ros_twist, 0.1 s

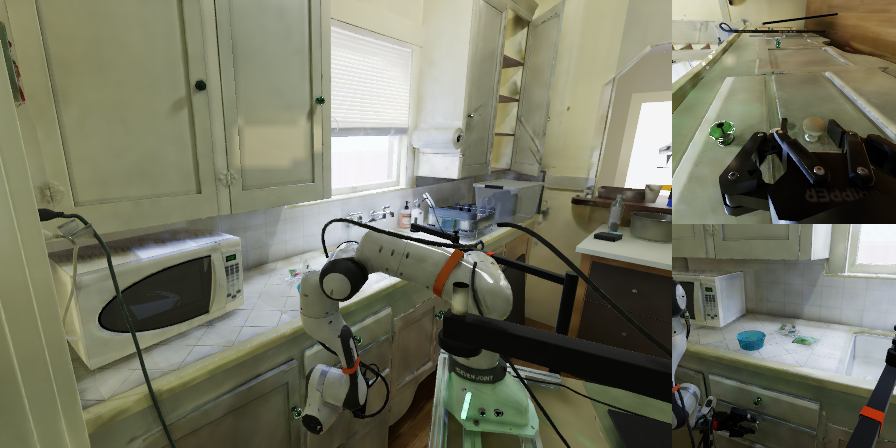R 379 -234 -258, -7 -99 -15, 7 14 -99, 56. Camera 48 813 581, 36 -90 -24, -93 -37 0

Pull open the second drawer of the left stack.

twist: {linear: {x: 0.000, y: 0.000, z: 0.000}, angular: {x: 0.00, y: 0.00, z: 0.00}}
gripper: {position: 0.016}
